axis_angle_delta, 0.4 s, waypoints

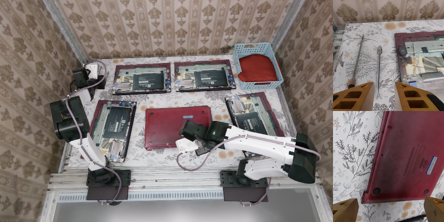R 140 -96 137, 36 14 -92, 87 32 38, 64. L 503 399 123, 83 -4 -55, -5 -100 1, 21. Camera -181 -14 976, 49 5 -87, 1 -100 -5

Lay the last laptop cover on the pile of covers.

right position: -0.3 -0.4 -0.1; rotation: -0.77 0.54 -0.34 1.6; gripper: 6.5
left rotation: -0.68 -0.48 0.56 0.1; gripper: 2.1
